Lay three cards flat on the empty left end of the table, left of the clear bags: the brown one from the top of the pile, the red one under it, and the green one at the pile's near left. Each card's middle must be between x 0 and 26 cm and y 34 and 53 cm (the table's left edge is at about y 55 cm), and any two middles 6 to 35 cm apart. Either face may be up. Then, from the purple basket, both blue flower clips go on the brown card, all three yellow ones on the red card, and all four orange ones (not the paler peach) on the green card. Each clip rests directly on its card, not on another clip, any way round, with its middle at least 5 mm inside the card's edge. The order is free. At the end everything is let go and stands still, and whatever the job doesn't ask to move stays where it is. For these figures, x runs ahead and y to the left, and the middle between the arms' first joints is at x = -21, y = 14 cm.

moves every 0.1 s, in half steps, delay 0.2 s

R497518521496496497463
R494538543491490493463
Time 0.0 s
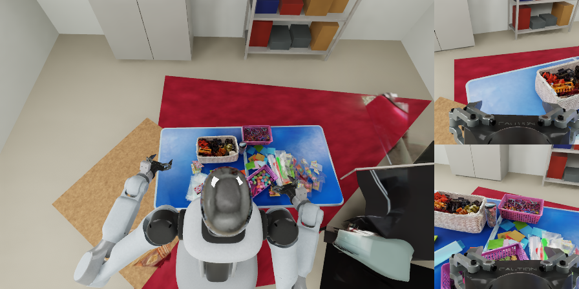C563 R590799356479560577596498528097e580767216 L431800387524559577595500470101e390750241

R489544556489486493473e602516555
R491544556487488494491e601510561
R491546552487488494500
R491544554489488495500
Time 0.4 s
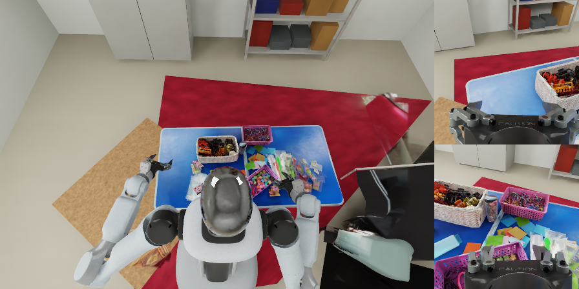C563 R588807365476566571593496535066e595766223 L431800387524559577595500470101e390750241

R492554545487488494500e635442577
R492554547489488493500
R492550549489488491500
R495546553489490493500e586458604
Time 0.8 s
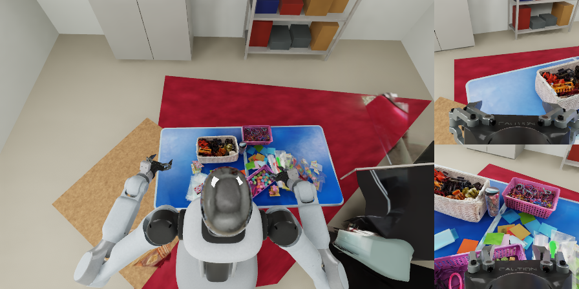C563 R586817377473573563590495544065e622758241 L431800387524559577595500470101e390750241

R497546551489488491500
R497548553489488491500
R497544553485488492500e554456620
R501540552485486490500e552440630
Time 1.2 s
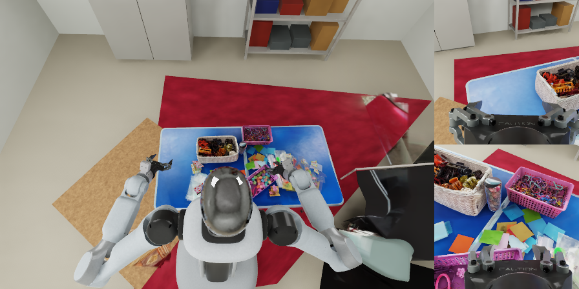C563 R583827388471579554585495552065e635751263 L431800387524559577595500470101e390750241

R506532548482480484500
R503530540478476483500
R509522541476476483500
R511524541473474481500e494414654
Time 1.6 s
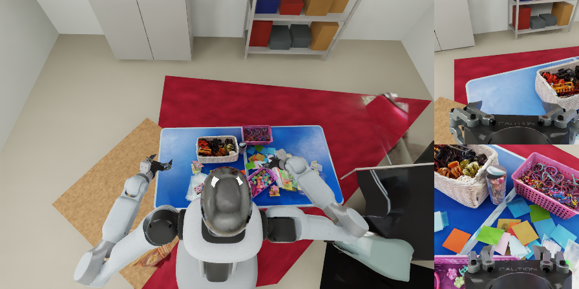C563 R582833394471587540578496563065e641741286 L431800387524559577595500470101e390750241

R516524546473472479500e476408667
R519524554471470478500e456422667
R522526562470470474500e435444664
R527522569478474475500e426468639
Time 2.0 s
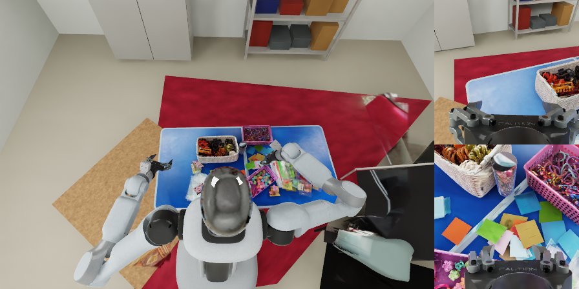C563 R579840398473595518565504576065e638730311 L431800387524559577595500470101e390750241

R520514544488488487500
R515520524489490489500
R509526521484486488500
R497522527487486490500
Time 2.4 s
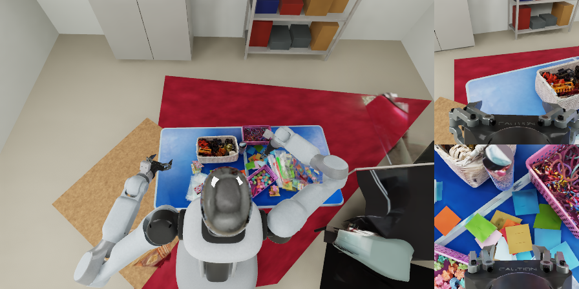C563 R582845407484599500552508585065e625725335 L431800387524559577595500470101e390750241

R509512519493494493500e461486541
R511512509493494495500e468484532
R511512507493492493500
R505514505493492495500
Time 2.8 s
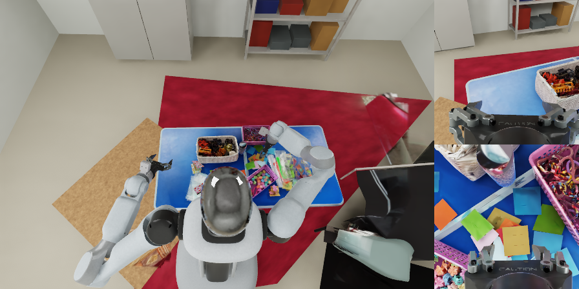C563 R581848409489599492547512588065e616725344 L431800387524559577595500470101e390750241

R505512505495494495500
R507512505495496495500
R502512500494494497500e469496524
R504512501494494497500e467494525
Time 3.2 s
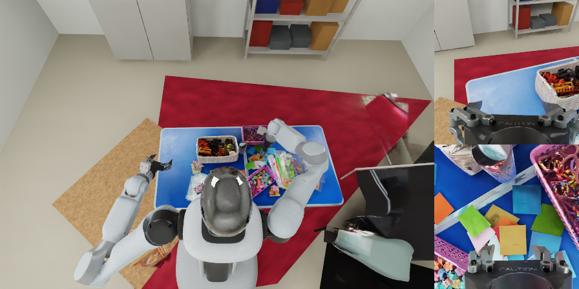C563 R581850410492599488544514589065e611725349 L431800387524559577595500470101e390750241

R507508505495496495500
R505502505
hold
hold
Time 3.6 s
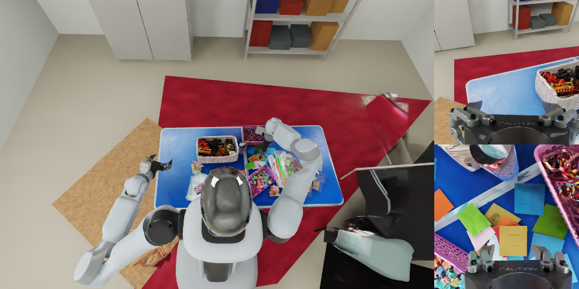C563 R581852410494599485541517590065e606725352 L431800387524559577595500470101e390750241

hold
R502506498
R502510498
R499512496
R498508498
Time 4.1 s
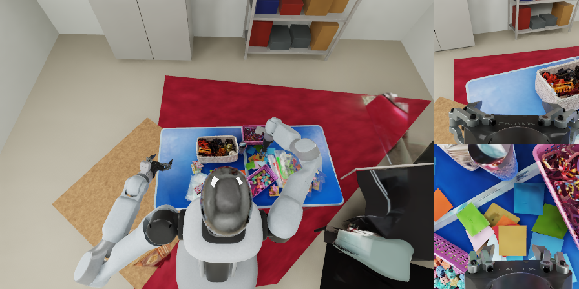C563 R582853410494599484541517590065e606725352 L431800387524559577595500470101e390750241

R498508498
R498510498
R497512496e489496508
R496510499e489492508
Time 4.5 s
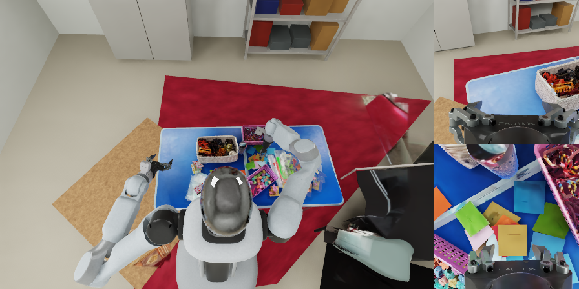C563 R582855409494599484541517589065e605726352 L431800387524559577595500470101e390750241

R502506502
R500506502
R498506500
R498510498
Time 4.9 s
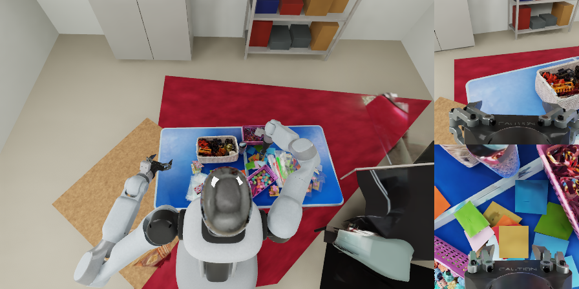C563 R582856409495599484541516590065e604726353 L431800387524559577595500470101e390750241

R498510498
R498508498
R496506501e489492508
R496504501e491492507
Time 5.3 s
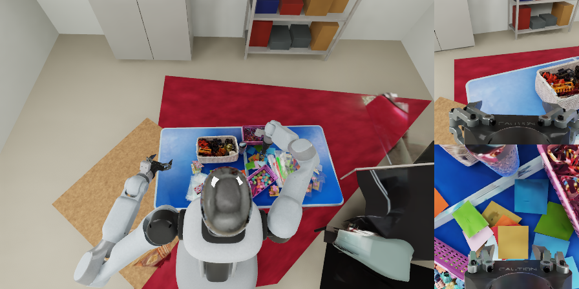C563 R582857409495599484541517590065e603726353 L431800387524559577595500470101e390750241

R502498502
R503498504
hold
hold
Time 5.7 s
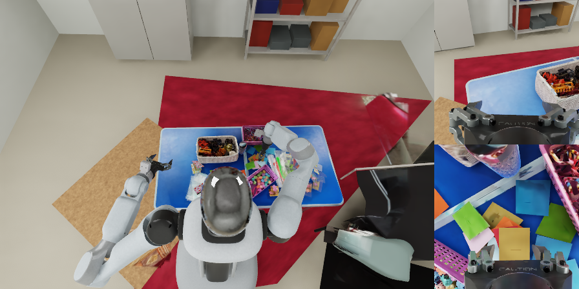C563 R581858409494599484541517590065e602726354 L431800387524559577595500470101e390750241

R502498500500500500474
R500498500500500500474
R500500502500500500482
R500500500500500500490
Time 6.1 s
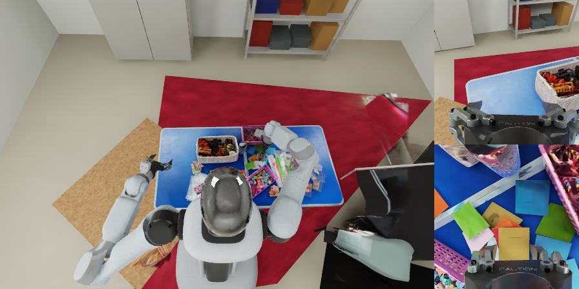C563 R582858409494599484541517590051e602726354 L431800387524559577595500470101e390750241

R500500500500500500490
R498500498500500500490
hold
hold
hold
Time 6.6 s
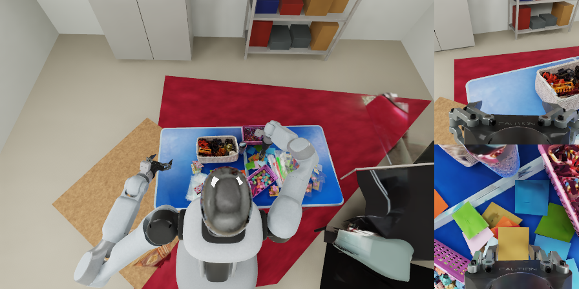C563 R581858409494599484541517590051e602725354 L431800387524559577595500470101e390750241

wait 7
R500494500
R500486500
R500474500
R500466500
R498432498
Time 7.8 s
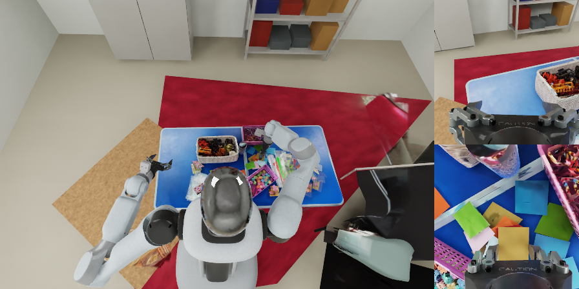C563 R582854409494599485542516589051e605721353 L431800387524559577595500470101e390750241

R493404495
R468420488503496504490
R446452475503494506490
R456480474501496504490e502464500
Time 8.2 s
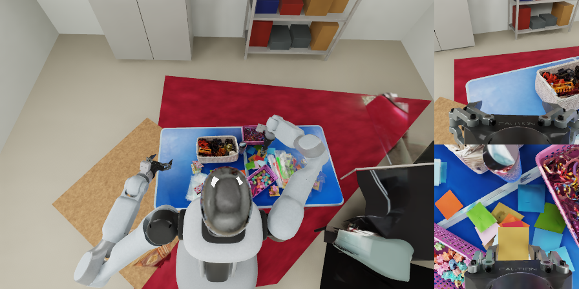C563 R579839408494599486541516590051e609712352 L431800387524559577595500470101e390750241

R455492478503496504490e494470503
R450502470503494504490
R434504458501494506490
R434504462503494506490
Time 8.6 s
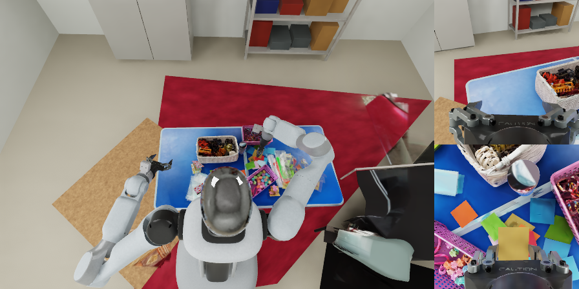C563 R569837403491599488538515591051e610708351 L431800387524559577595500470101e390750241

R430504461503494506490
R430506461503494508490e487484508
R432506459501494508490e481480513
R439504464503494504490
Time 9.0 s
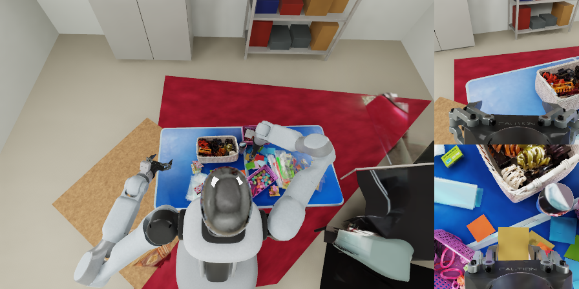C563 R555838396487599490535514593051e611707350 L431800387524559577595500470101e390750241

R435504464503494506490
R430506461503494506490
R430506461503494506490e474492516
R428506461501494506490e466486521
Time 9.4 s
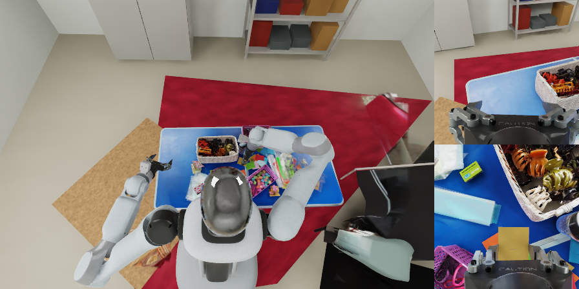C563 R543839390484598493532512594051e608705352 L431800387524559577595500470101e390750241

R437504466503494504490
R435506466503494506490
R430506463501494506490
R429506463501494506490e460494521
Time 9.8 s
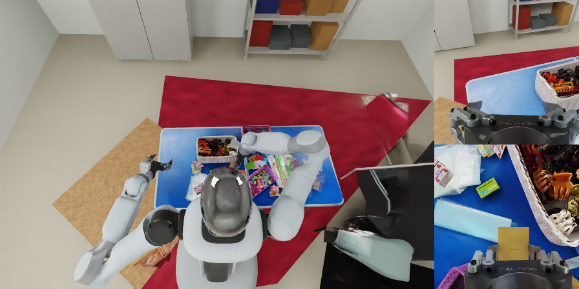C563 R531840385481598495529510595051e603705355 L431800387524559577595500470101e390750241

R429506465503494506490e455490524
R437506468504494503490
R437506468503496506490
R431506465501494506490e454500520
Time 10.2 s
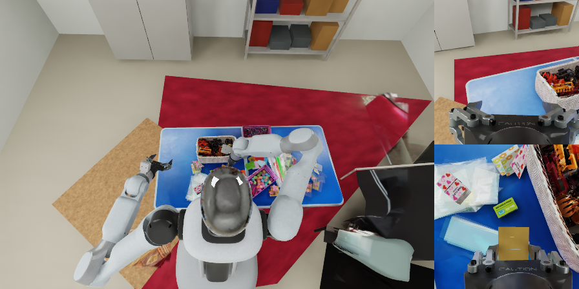C563 R516841378478597497525509596051e595706359 L431800387524559577595500470101e390750241

R429506465501494506490e444494522
R434506470503494506490
R437508470503496506490
R431506465503496506490e450508515
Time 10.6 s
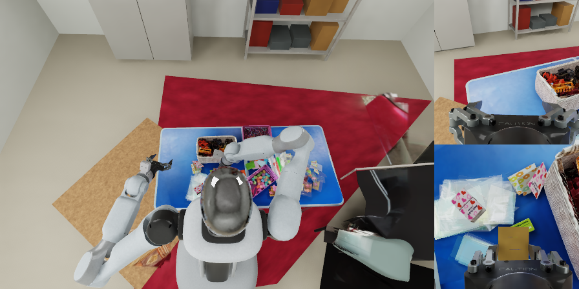C563 R503842373474597498522507597051e587707362 L431800387524559577595500470101e390750241

R427506463503494506490e444504516
R433506469503494504490
R435508468501496504490
R431506469503496504490
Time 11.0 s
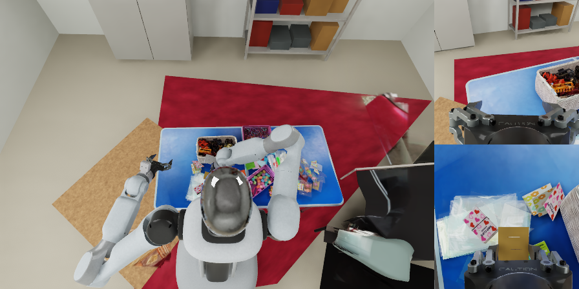C563 R491843367471596500519506598051e579709364 L431800387524559577595500470101e390750241

R432506471503496506490
R431506469501496506490
R433508469503496506490
R431508469503496506490
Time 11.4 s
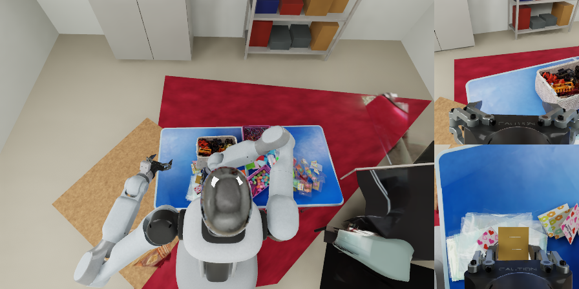C563 R477844361468595501516505599051e571713366 L431800387524559577595500470101e390750241

R431510467503496508490
R429508469503494508490
R433510465503494508490e469550494
R432510471505496507490e473556492
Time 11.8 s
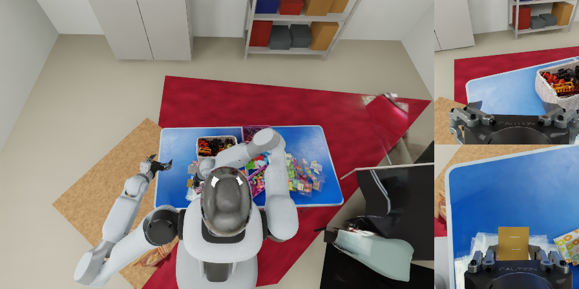C563 R462845355464593503512502599051e562721366 L431800387524559577595500470101e390750241

R460508475
R463508481501498504490
R462514485503498504490
R459516477501496504490
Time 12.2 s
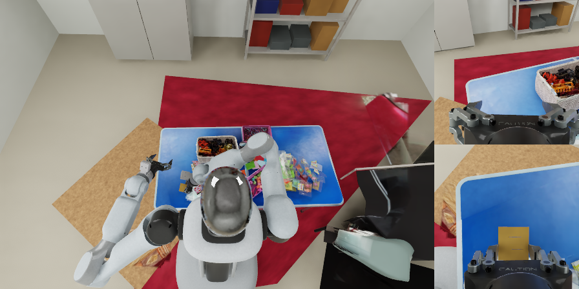C563 R455847351461592504510500600051e559728364 L431800387524559577595500470101e390750241

R474510485
R483514492
R485518496
R487520492
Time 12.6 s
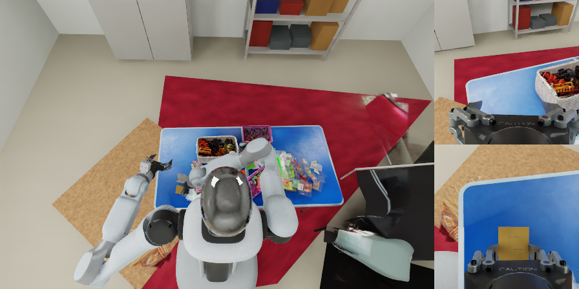C563 R449850349460591504508499600051e559738362 L431800387524559577595500470101e390750241

R489516495
R491512495
R491510495
R491510495
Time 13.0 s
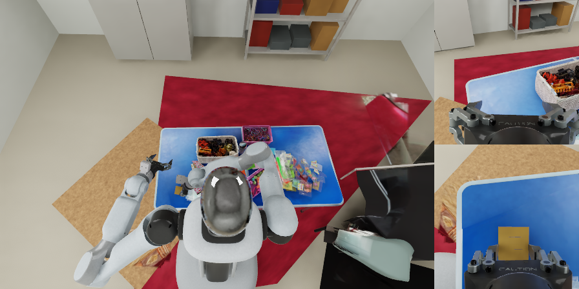C563 R448853348460591504508499600051e559743360 L431800387524559577595500470101e390750241

R491512495
R491510495
R491506495
R494504497
